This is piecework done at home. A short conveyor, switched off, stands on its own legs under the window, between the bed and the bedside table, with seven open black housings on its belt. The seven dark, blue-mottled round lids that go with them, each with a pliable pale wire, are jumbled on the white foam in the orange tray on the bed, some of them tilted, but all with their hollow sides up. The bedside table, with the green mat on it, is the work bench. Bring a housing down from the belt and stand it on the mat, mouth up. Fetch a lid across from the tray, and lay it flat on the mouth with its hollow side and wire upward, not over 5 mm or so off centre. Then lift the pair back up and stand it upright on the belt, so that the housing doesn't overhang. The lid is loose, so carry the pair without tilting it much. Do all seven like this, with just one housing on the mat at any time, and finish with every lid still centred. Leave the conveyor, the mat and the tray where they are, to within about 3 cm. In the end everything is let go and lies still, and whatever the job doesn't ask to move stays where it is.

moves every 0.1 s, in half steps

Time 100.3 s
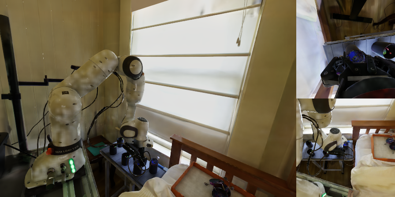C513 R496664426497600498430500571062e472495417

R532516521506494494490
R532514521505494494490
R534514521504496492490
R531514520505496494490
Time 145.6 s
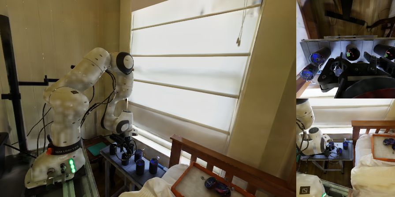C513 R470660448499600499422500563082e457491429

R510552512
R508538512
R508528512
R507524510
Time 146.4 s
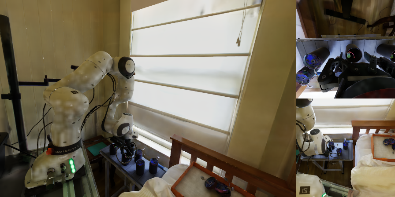C513 R471665449499600500422500563082e458496432

R501510502500500500460
R503502501500500500460
R502498499500500500460
R502496499500500500460
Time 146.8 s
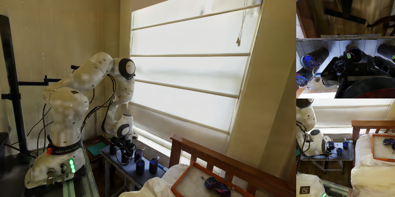C513 R471667449499600500422500563062e458498433

R502496499500500500460
R502496499500500500460
R502496499
R502496499
R502496499
R502476499
R502458499
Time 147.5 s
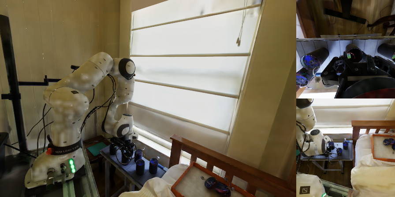C513 R471666450500600500423500563062e458497432

R498426501
R491398497
R465374509
R440358523
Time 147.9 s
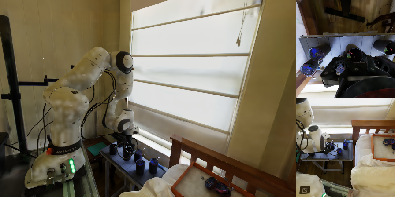C513 R473658452501600502423500564062e456490429

R400380554
R368408579
R349444593
R345472599
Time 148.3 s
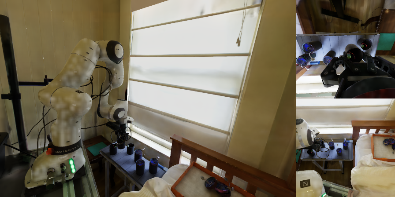C513 R455643467501600502422499562062e439477426

R351488601
R362496608494502502490
R370500612
R373506615494502500490
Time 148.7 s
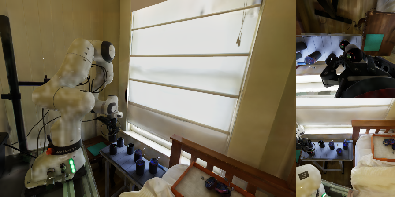C513 R433641484500600502422498562062e425478431

R373512617494502500490
R375514617494502500490
R378516618494502500490
R378518620494502500490
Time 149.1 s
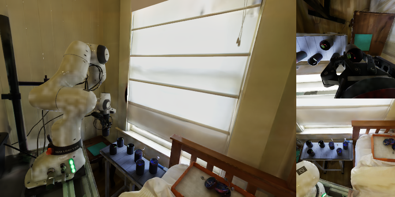C513 R412640502499600502422498562062e414482436

R380534619495502497490
R381550621495502497490
R395590606493502498490
R410626595493502498490
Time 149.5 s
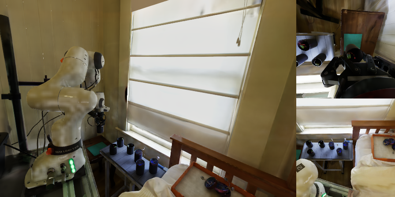C513 R393645519499600502422498562062e405493443

R442660570493502498490
R466682551495502497490
R485680532
R495668525
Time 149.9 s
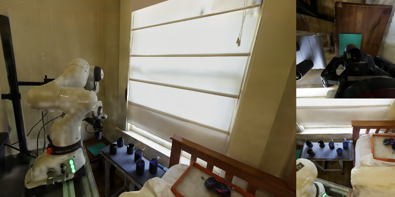C513 R387668524500600499422501562062e400513451

R499640523
R498616521
R500592521
R502576518
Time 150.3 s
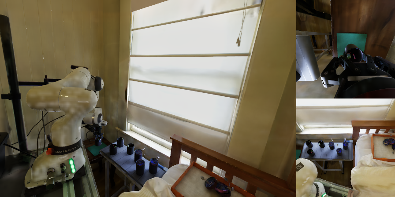C513 R387684524501600499421501562062e399529454

R501562516
R503552516
R504544513
R505538511
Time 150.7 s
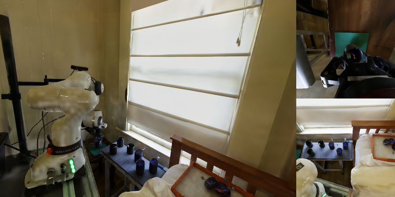C513 R386691526501600500421501562062e399536455

R507532508
R506528506
R506526506
R508522504
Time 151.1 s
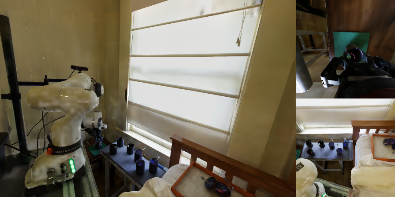C513 R386694526501600500421501562062e399539455

R508518504
R508514504
R508510504
R507510502
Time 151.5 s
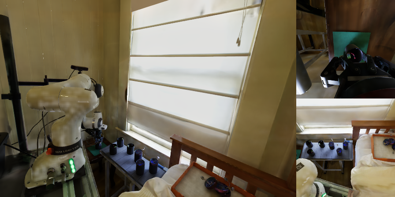C513 R386695526501600500421500562062e399541455

R509510501498504501523
R508508500498504501523
R504506499498502501523
R499504498498500501516
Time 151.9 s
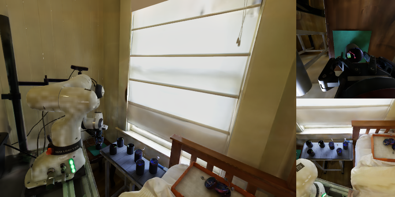C513 R387696527500600500423500563082e400542455

R497502497498500501507
R497500497
hold
hold
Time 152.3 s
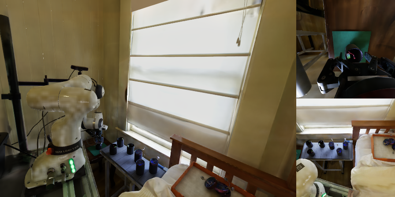C513 R387696527500600500423500563085e400542455

hold
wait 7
R502478499
R502456499
R501420497
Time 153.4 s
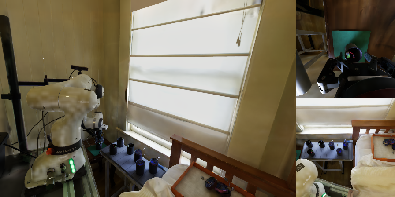C513 R387694528500600500423500563085e400540455

R502390493
R505354482
R508328472
R524312450
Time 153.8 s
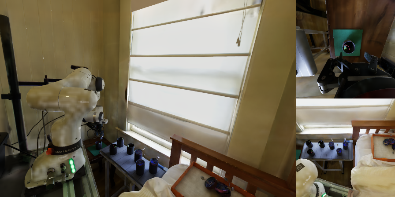C513 R387677531500600502423499563085e401525454

R540304433
R570318403
R595336380
R618370356
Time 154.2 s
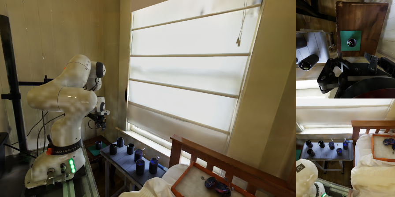C513 R395653524500600500424500565085e406502448

R632398346
R639422341
R639438343503494501500
R638446346504494501500
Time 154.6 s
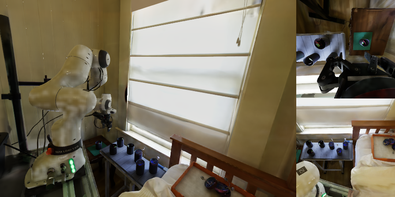C513 R416644505500600497424502565085e416486439

R636448351504494501500
R632446354506494500495
R632444358506496500495
R632444360506496500500
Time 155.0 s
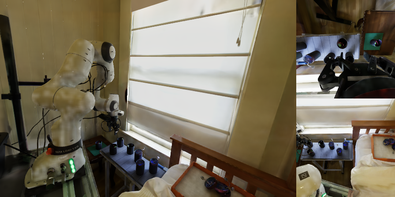C513 R437639485499600497424501565080e428477430

R633444362506496498500
R633446364506494498500
R631446364508494498500
R630448367508496498500
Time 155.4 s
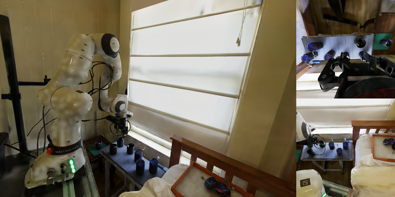C513 R459634466499600497424501565080e437470418

R630448367508496498500
R629448369508496498500
R627450370506494498500
R625452371505494496496
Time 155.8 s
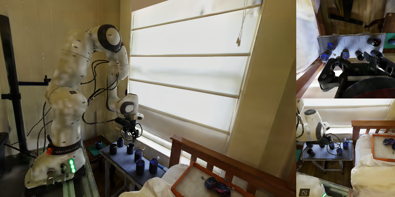C513 R480628447499600498424500565080e444466405

R623452371504496499500
R621454372502496499495
R624454373
R627456376
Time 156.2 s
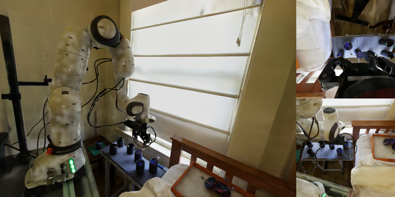C513 R500623427499600498423501564076e448464394

R631458382
R631462383
R632464385
R634468387503496497500
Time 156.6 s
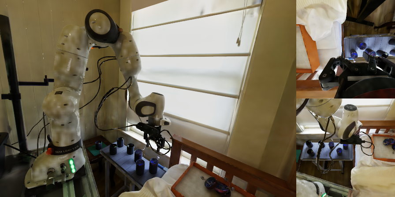C513 R518618411500600498423501564076e450463388

R636472386
R639480387
R641486387
R643490388501498497500
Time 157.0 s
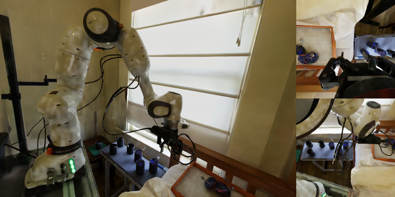C513 R540612390501600498423502564076e456466382

R647492387
R647494389
R649494388501496497500
R650494390
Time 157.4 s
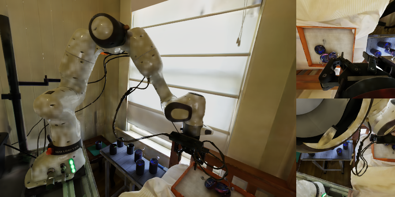C513 R560609371503600497423504564076e466472378

R649496393
R641504401
R635510409503496497500
R621524424503496497500
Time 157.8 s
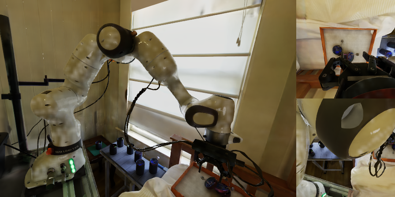C513 R578607355503600496423505564076e475481373

R610534436503496497500
R593546454506496498500
R578554467506496498500
R558552484505496496500
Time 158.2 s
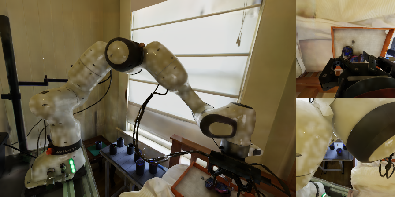C513 R589612345503600496424505564076e483491369

R545548496505496496500
R532532507505496496500
R526516511505496496500
R522506510507496496500
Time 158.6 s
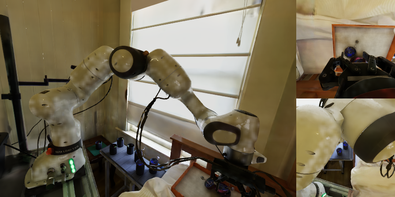C513 R591617344502600496424505564076e487496368

R519500509507496496500
R515500508507496496500
R513500508505496496500
R511502507503496497500
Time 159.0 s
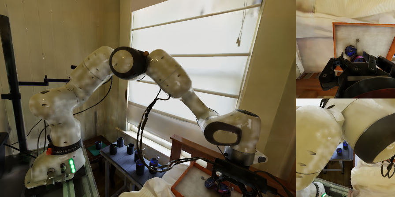C513 R593617345503600497423504564076e487497368

R508504504
R505504503
hold
hold
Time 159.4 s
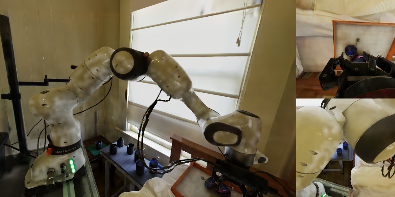C513 R593618346504600498422504563076e487497369

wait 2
R492488515491482492500
R482478531483464485500
R464472551473446479500
R441466567465436475500
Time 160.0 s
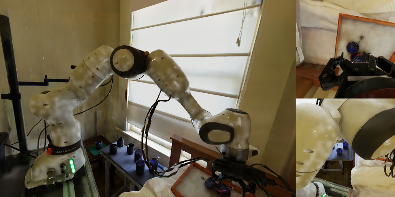C513 R596617350514599492413516547076e486494371

R423466575463430474500
R412468574461428475500
R409478564464432478500
R413486557469438480500
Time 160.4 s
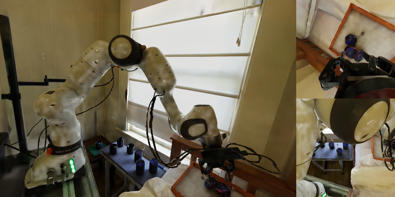C513 R591615361533592481407535509076e480486380

R423490543476450484500
R435492533481462487500
R449490518489476493500
R461488510495488497500
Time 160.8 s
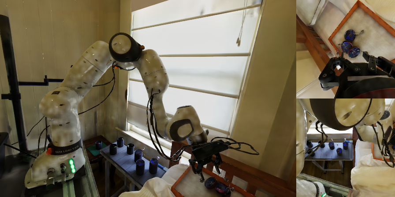C513 R585616366543588480410541487076e477484387

R470488503
R475486500
R475486500
R473486502
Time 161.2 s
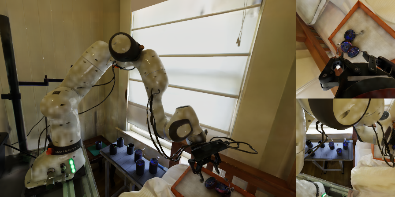C513 R584615366543588480410541485076e477484388

R476488503
R482492503
R489496504
R496500501
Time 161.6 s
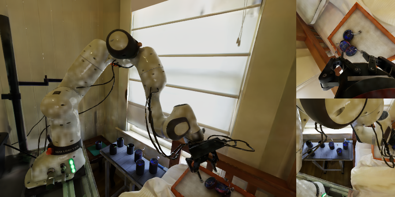C513 R581614366543588481410541485076e475482388

hold
R504502499
R506502498
R506502498
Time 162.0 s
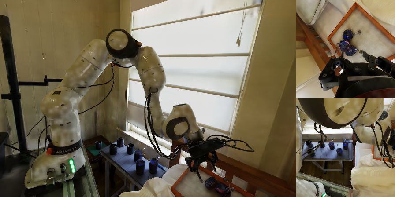C513 R581614366543588481410541486076e475481388

R506502500
R506502500
R506502500
R506502500
R506502500
R506502500
R506502500
R504504499
R504504499
R502504499
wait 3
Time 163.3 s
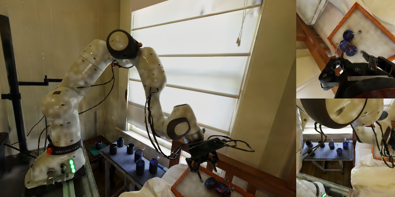C513 R582614366543588481410541485076e475482388

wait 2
R504496499507526496500
R510494497517552493500
R514492498522570491500
R516494499524580490500
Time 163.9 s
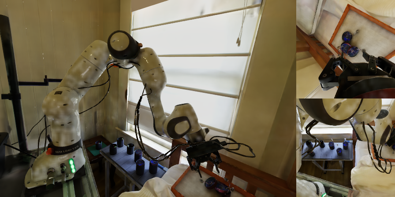C513 R584613366543588478412546511076e475482391

R516494499527584492500
R516496497527586492500
R515498495527586492500
R515500495527588492500
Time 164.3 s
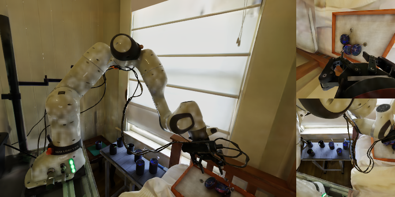C513 R587611365538589473429546553076e475484396

R515502495527588492500
R518504497529588491500
R518506497529586491500
R515508495529586493500
